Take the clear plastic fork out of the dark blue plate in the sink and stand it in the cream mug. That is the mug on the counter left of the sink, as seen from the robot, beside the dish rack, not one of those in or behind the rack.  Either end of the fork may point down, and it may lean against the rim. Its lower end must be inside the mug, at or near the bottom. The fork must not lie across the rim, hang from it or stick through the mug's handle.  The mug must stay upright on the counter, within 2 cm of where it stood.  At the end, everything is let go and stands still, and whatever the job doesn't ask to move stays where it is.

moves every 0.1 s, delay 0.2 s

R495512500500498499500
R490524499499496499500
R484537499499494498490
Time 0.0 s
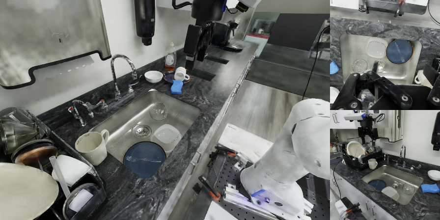C540 R527542356497600496449495414088e633488302

R479545498499493498490
R477548498499492498492
R482536498499493499500
R482535498499493499494
R481536499499493499494
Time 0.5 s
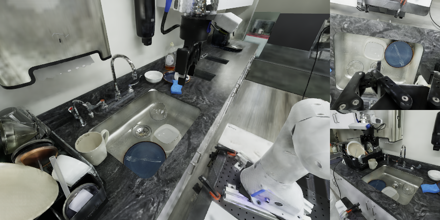C540 R521557355502600494454496411077e628486305

R479540498499492499494
R483533498499493499500
R482535498498493499494
R481537498498493499494
R478542498498492499494
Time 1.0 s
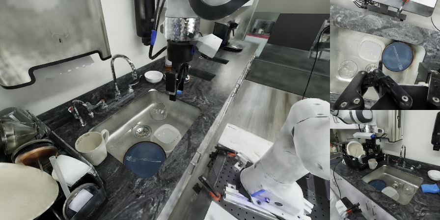C540 R515571355506600493461495408069e619484310

R482534498499494500500
R481536498499494500494
R480537498498493499494
R479541497498493499494
R482533498498494499500
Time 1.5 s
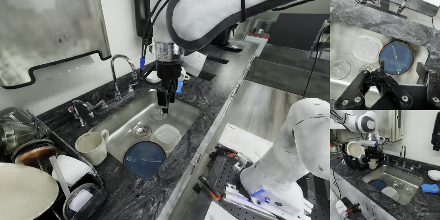C540 R510583354508599492467495406059e610483315

R481535498498494499494
R479536499499493499494
R476539499499493499494
R478531499499494500500
R477533501499494499495
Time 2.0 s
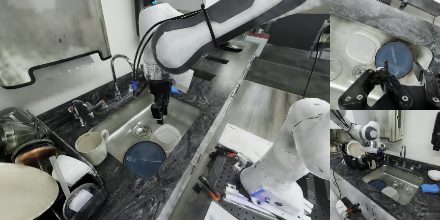C540 R505598353512599490472494404053e600484320

R476535502499493499495
R474539502499492499495
R478532502499493499500
R477534502499494499500
R476535503499493499500
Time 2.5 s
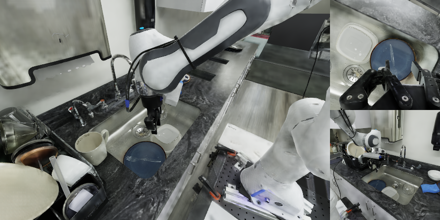C540 R499611352515598488478492403048e588487325

R474540503500493499500
R477532503500494499500
R477535503500494499493
R475537503500493499493
R474541503500493499494
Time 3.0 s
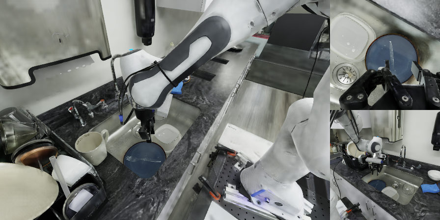C540 R493626351518598487483490402044e575493330

R477533503500494499500
R476535503499494499500
R475537503499494499500
R474539503499494500500
R477534503500494500500
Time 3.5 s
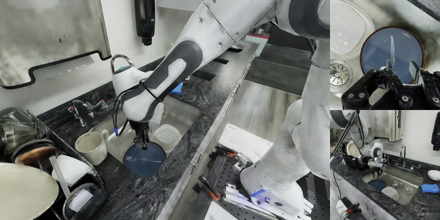C540 R488637351521597487488489401041e564499334

R478532503500495500500
R480527503500495500500
R481522503500496500500
R483519503500496501500
R485514503501496501500
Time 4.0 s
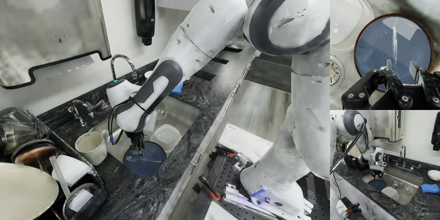C540 R483650351524596486491487401041e555507338

R487511503501496501500
R488509503501497501500
R489508503501497501500
R489509504501497501500
R490507504501497501500
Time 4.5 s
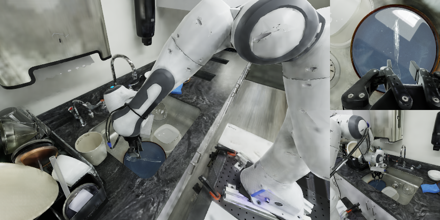C540 R481654350524596486493487401041e552512339

R491507503501497501500
R491507503501497501500
R492504503501497501500
R492503504501497501500
R493501504501498502500
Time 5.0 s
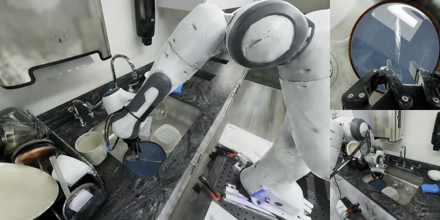C540 R479657350525596486493487401041e550513339

R494500504
R494499504
R495499503
R496499503
R497500502
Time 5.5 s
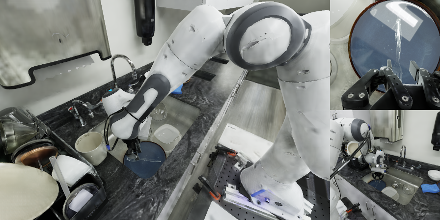C540 R479657351524596486494487401041e550514339

R498500501
hold
hold
hold
hold
